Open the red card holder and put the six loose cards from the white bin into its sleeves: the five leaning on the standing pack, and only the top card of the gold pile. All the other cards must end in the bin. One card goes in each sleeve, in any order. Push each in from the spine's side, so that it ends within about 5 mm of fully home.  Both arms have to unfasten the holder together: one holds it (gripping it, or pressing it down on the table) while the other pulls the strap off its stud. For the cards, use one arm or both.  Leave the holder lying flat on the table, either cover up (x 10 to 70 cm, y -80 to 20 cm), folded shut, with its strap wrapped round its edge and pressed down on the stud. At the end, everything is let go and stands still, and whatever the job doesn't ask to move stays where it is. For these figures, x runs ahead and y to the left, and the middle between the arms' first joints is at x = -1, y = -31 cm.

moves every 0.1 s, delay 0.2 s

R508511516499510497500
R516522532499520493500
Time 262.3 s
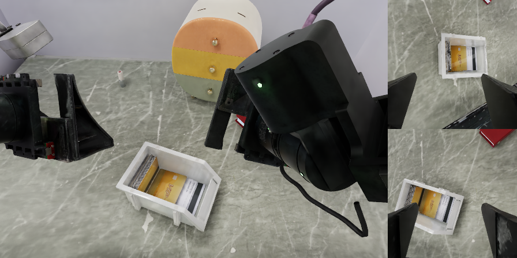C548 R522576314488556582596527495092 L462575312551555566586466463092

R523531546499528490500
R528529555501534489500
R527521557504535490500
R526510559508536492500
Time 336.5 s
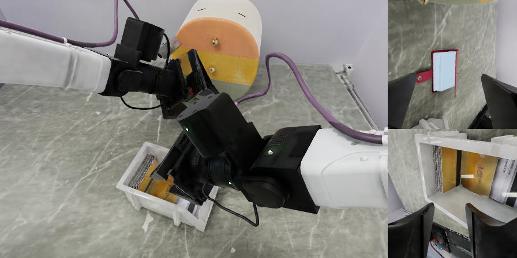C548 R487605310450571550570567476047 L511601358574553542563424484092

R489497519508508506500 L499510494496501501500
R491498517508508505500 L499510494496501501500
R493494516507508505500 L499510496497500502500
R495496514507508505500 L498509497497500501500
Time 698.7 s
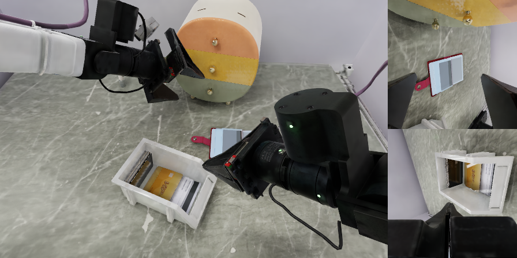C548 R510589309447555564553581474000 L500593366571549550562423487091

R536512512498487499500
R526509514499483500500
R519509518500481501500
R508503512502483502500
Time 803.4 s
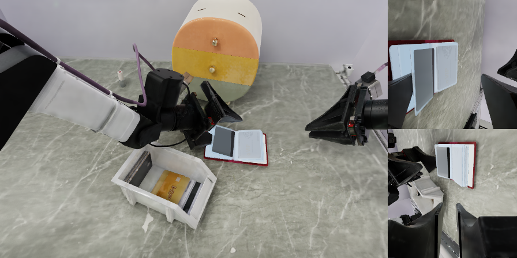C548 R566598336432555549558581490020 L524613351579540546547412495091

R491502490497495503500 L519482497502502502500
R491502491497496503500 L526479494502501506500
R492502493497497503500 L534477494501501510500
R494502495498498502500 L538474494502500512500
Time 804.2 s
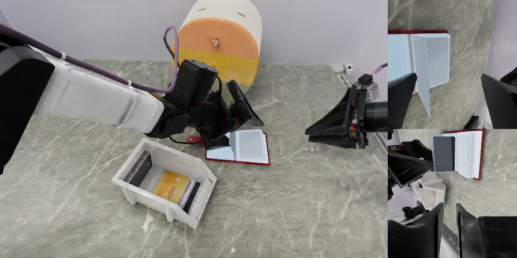C548 R563597333428554545556582492020 L538608346573553544561421495091

R500502500 L528515504502499508500
L518517503501499506500
L511509504502499503500
L512499508504499500500
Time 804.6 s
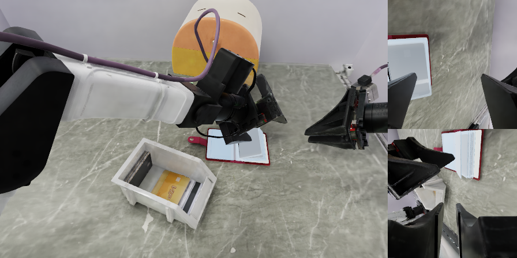C548 R563598333428554544556582491020 L546611345568559544568427494091

L512482508506500497500
L512467506508500494500
L499461498506501494500
L487456492504501494500
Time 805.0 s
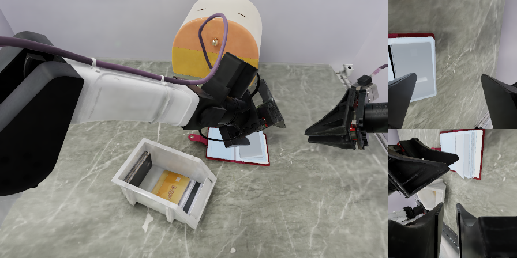C548 R563598333428554544556582491020 L546611346566560545569428494091

L477450486503501494500
L474442485504501493491
L475439485506501491491
L473443486506501491493
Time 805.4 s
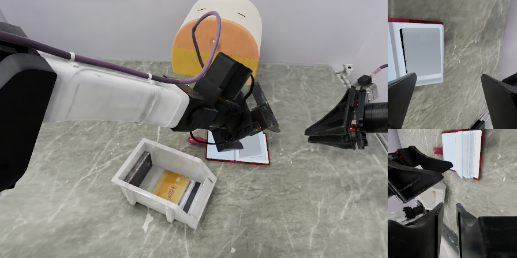C548 R563598333428554544556582491020 L539607340564563544571430495090

L482456492505501492500
L482460492504503497493
L480464488503505503493
L482471489502505504495
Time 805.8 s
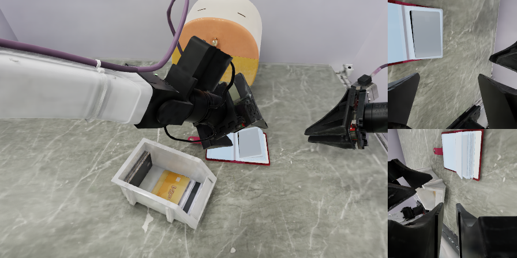C548 R563598334428554545556582491020 L531598335566560545570428495081

L478472486501506509494
L476476485501507513494
L471480483499509518491
L470475483500510519495
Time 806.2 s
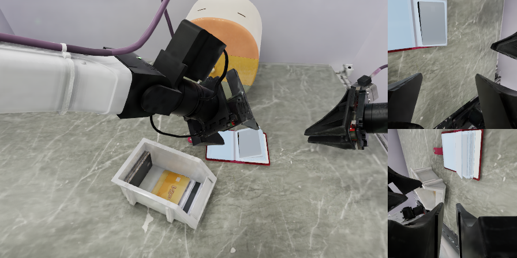C548 R563598333428554544556582491020 L523596329560569540577437493071

L470474482500512519500
L468477481499512520500
L467483480498513521500
L467487479498514522500
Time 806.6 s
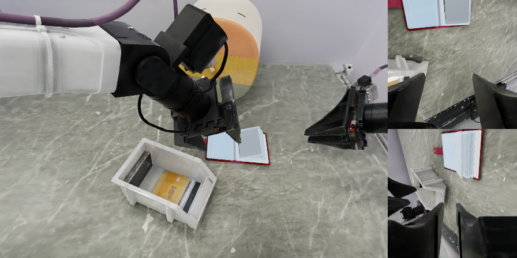C548 R563598333428554544556582491020 L514594323547583531588454487067

L467492479497515521500
L467496479496515522500
L469501478495516522500
L470505478494516522500
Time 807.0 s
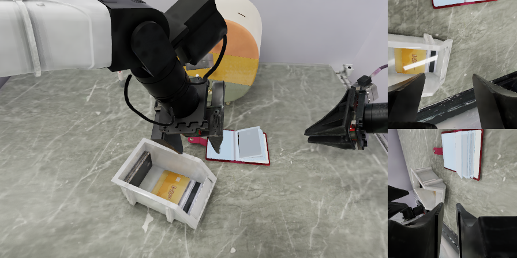C548 R563598333428554544556582491020 L503592317531592522594473477067

L474511480493516521500
L476515482493515520500
L485516490496511513500
L493516495499507507500
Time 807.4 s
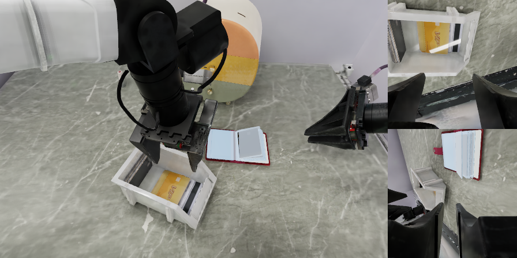C548 R563598333428554544556582491020 L493595310513599511593492465067

L499519500501504502500
L502523501
L508522505503502498500
L512518508504501496500
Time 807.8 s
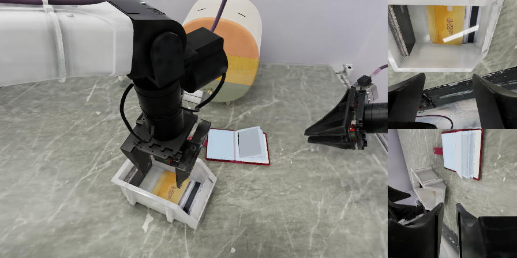C548 R563598333428554544556582491020 L488601307504600506592499460067

L513515510504501495500
L513510509504501496500
L512508508503501496500
L512509508503501496500
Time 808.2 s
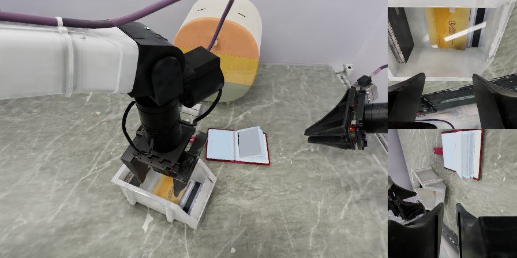C548 R563598333428554544556582491020 L488606307505600507592498460067

L510511507503501497500
L509512506502501497500
L510512507502501497500
L511509507502501497500
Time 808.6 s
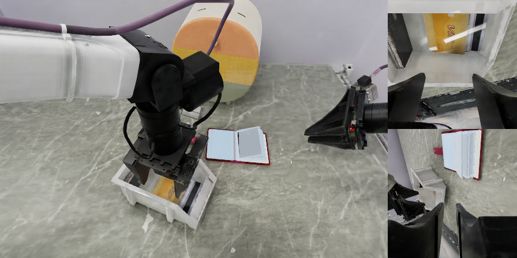C548 R563598333428554544556582491020 L488608307505600507591498460067

L510507507502500497500
L510505506502500498500
L509505506
L509504506
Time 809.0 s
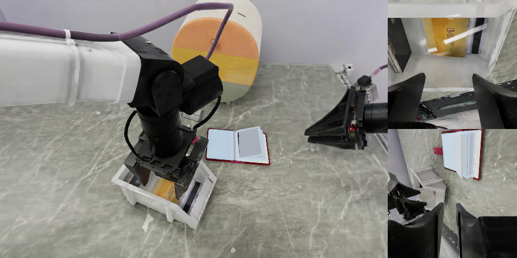C548 R563598333428554544556582491020 L489609308506599508591498459067

L509504506
L508503505
L507500504
L506497503
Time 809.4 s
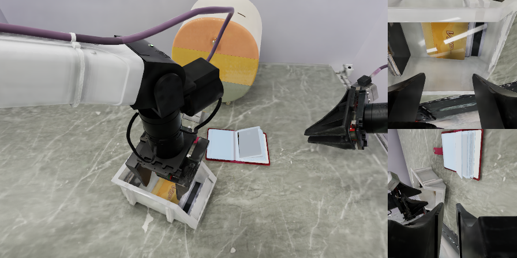C548 R563598333428554544556582491020 L489611308506600508591498459066

L504497503
L503497502
L502497502
L502497502
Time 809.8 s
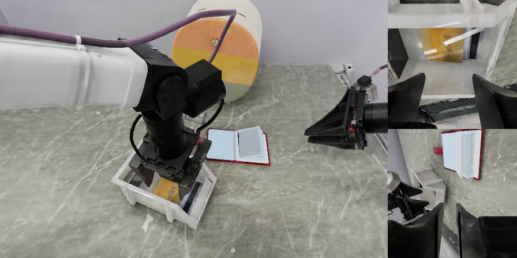C548 R563598333428554544556582491020 L490611309507599509591497459066

L501498501
hold
L499501499
L498501498
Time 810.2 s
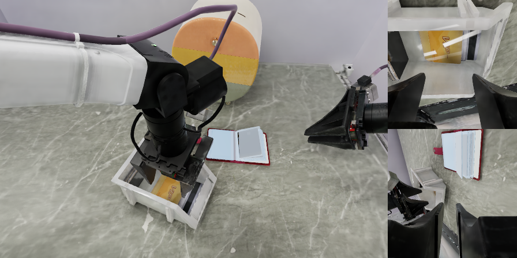C548 R563598333428554544556582491020 L491610309508599510591497459066

L498501499
L498501498
L498501499
L498501498
L498501499
L498506499500500500500
L499510500500500499500
L499515500
L500517501501500498500
L501513502
L501513502501500497500
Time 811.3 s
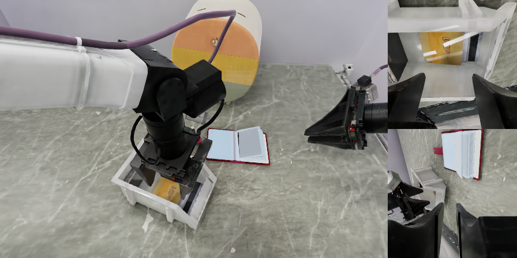C548 R563598333428554544556582491020 L491613309508599510591497459066

L502511503501500497500
L501512503501500497500
L501512502501500497500
L502512502501500497500
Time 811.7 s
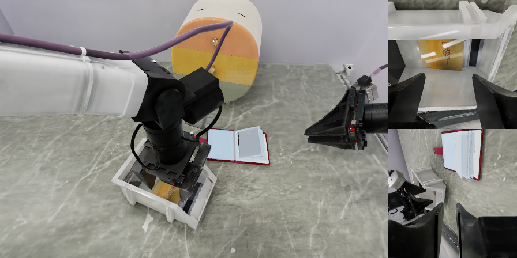C548 R563598333428554544556582491020 L491616309509599511591496459066

L502512502501500497500
L502509502501500497500
L501507502
L501505501
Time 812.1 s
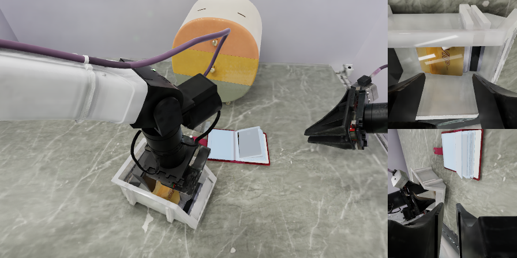C548 R563598333428554544556582491020 L491618309511599512591495459066

L501504501
L500503500
L499503500
L499502500
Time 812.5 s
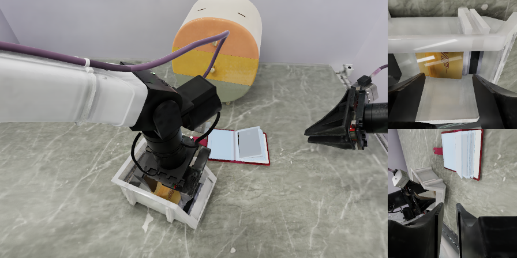C548 R563598333428554544556582491020 L492619309511599512591495459066

hold
hold
hold
L499502500
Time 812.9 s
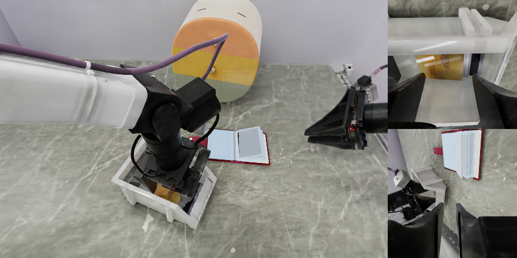C548 R563598333428554544556582491020 L492620309512599513591495459066

L498504499499500501500
L498505499
L498506499498500502500
L498508498498500502500
L498509498497500502500
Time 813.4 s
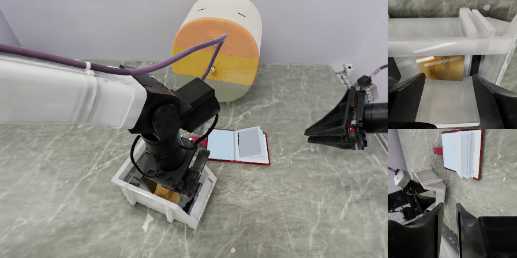C548 R563598333428554544556582491020 L491620309512599512591494459066

L498509498498501502500
L498508498498500502500
L498506498
L498505499
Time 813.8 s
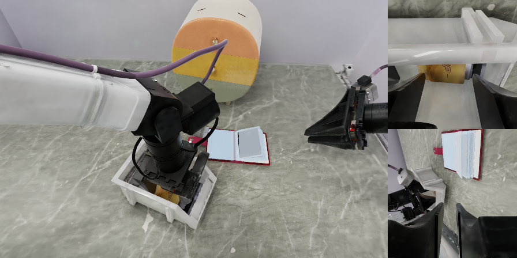C548 R563598333428554544556582491020 L491622309510599511591495459066

L499503499
L499503499
L499503499
L499503499
L499503499
hold
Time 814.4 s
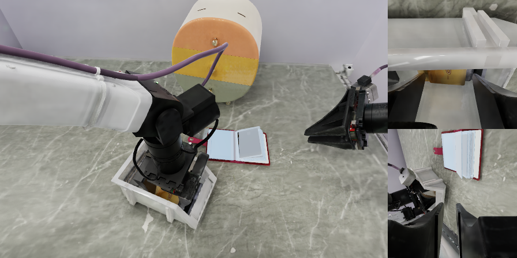C548 R563598333428554544556582491020 L491623309509599510591496459066

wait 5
L499501500499501501500
L499502499
hold
hold
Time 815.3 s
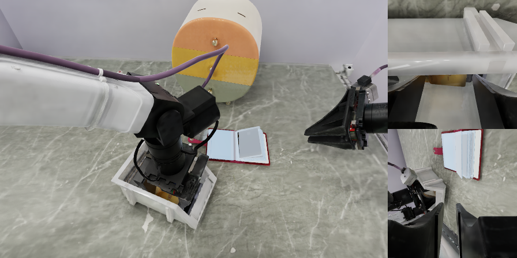C548 R563598333428554544556582491020 L490624309508599509591496459066

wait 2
L500500500500500500495
L500500500500500500495
L500500500500500500494
L500500500500500500494
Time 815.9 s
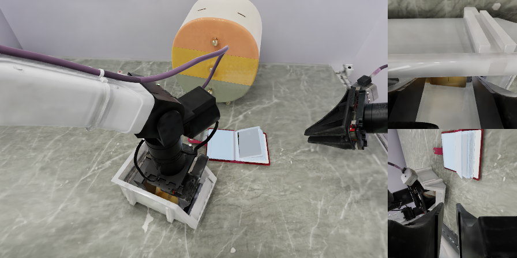C548 R563598333428554544556582491020 L490624309508599509591496459062

L500500500500500500495
L500500500500500500494
L500500500500500501494
L499500500500500501495
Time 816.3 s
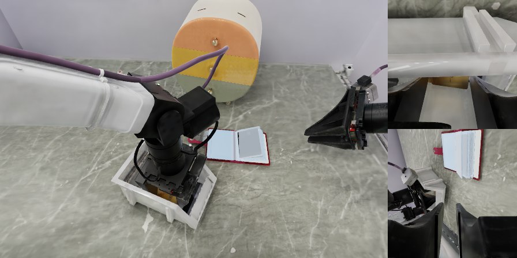C548 R563598333428554544556582491020 L490624308509599509591496459057

L499500501500500501494
L499501500500500501494
L500501501500500501495
L500501501501500500495
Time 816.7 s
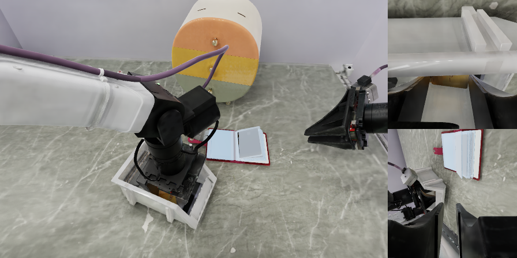C548 R563598333428554544556582491020 L491624308509599508591495459053

L500501501501500500507
hold
hold
hold
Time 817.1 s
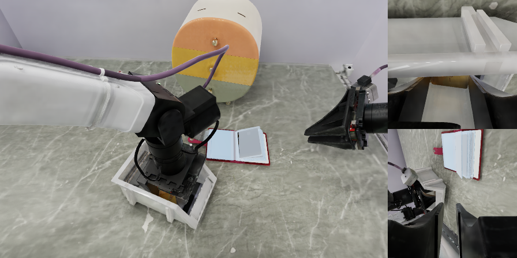C548 R563598333428554544556582491020 L491624308509599508591495459053

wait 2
L499497500
L500494499501500499500
L501491499501501498500
L502487498501501497500
L501482498
L501476498
L501470497501501498500
L501465498
L503460499501500498500
L504456500501500497500
L505455500501500496500
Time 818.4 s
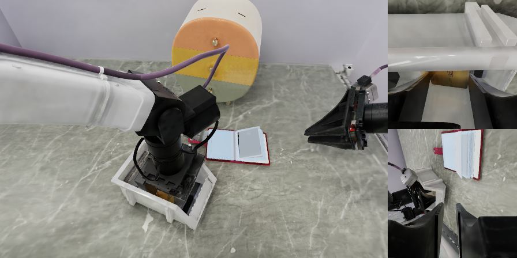C548 R563598333428554544556582491020 L490622308507600507591497459053

L503455499501500496500
L503461498501500496500
L503467498502500496500
L504473499502500495500
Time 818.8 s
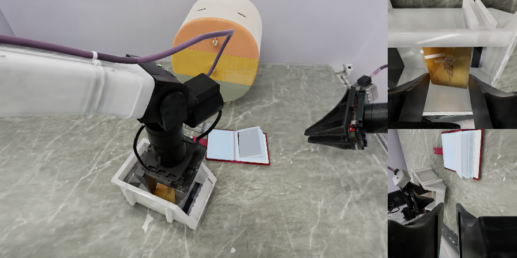C548 R563598333428554544556582491020 L490616308506600506591497459053

L504475499502500495500
L505475500503500495500
L505475500503500495500
L506477501503500495500
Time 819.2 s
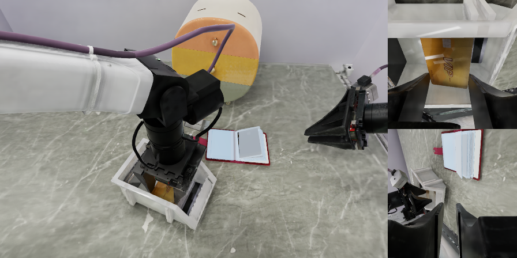C548 R563598333428554544556582491020 L489615308505600506591498459053

L505484501502500496500
L503494500
L501503498
L500505498
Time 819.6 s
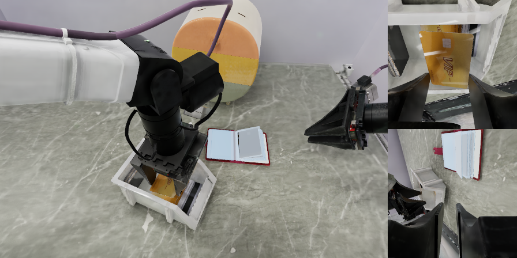C548 R563598333428554544556582491020 L491608309510599510591495458053

L500505499
L500505499
L500505499
L500505499
L500504499
L499504499
L499504499
L499504499
L501498498
L502491496
L504484496
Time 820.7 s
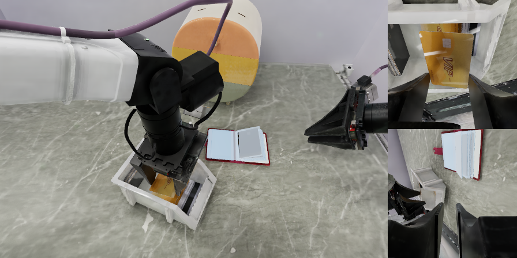C548 R563598333428554544556582491020 L490608308509599509591495459053

L507477496
L510476497
L510478497
L519482504499497496500
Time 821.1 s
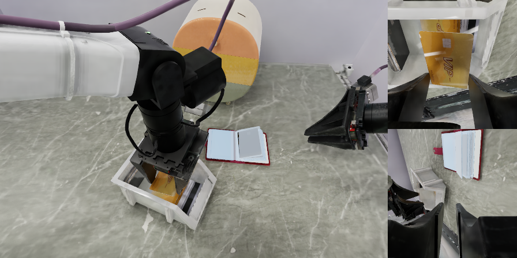C548 R563598333428554544556582491020 L492604308509599509591495459053

L530485511498494493500
L526491510498495493500
L530495514497494492500
L532499516497493490500
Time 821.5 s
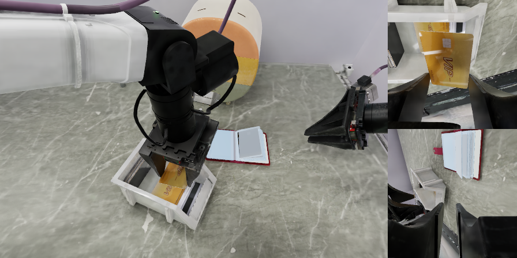C548 R563598333428554544556582491020 L498600310513599508592491462053

L535498519498493489500
R486502503 L538501521498493488500
R471503505 L539502523498492487500
R464504507 L540501526499492487500
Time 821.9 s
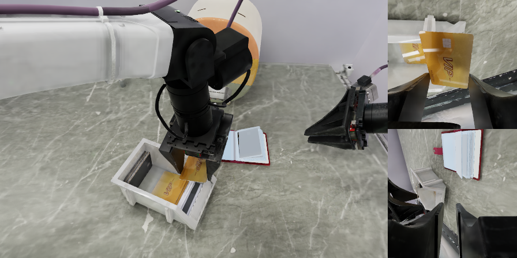C548 R563598333428554544556582491020 L506602312518598505593485468053

R464501511 L541504528499492486500
R471498517503504499500 L541505528499492486500
R479498517503505499500 L537504526499493487500
R485499515503505499500 L534503524500494487500
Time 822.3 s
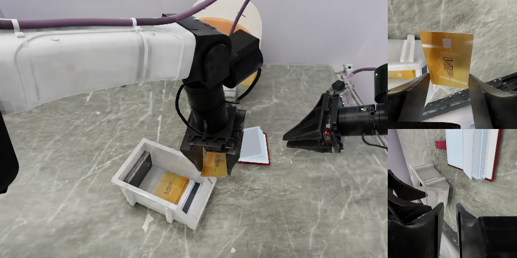C548 R550601333426555540556582490020 L517606318526597503594476475053

R491500513503504499500 L530501522500495488500
R494500511504504499500 L527499521501495489500
R496499509504503499500 L521496518501496491500
R497500508503502499500 L518496517502497492500
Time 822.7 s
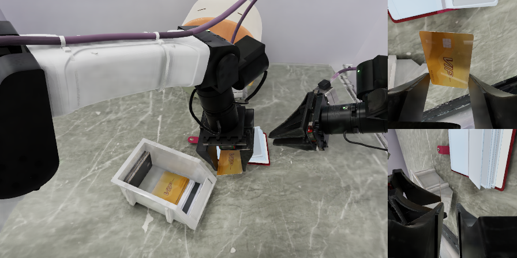C548 R546602335428555541556582489020 L524610321532595502593469480053

R497499507503502500500 L516495515501497492500
R497498507503502500500 L516495516502498492500
R497499507503502500500 L516496516502498492500
R497500506503502500500 L515496515502498493500
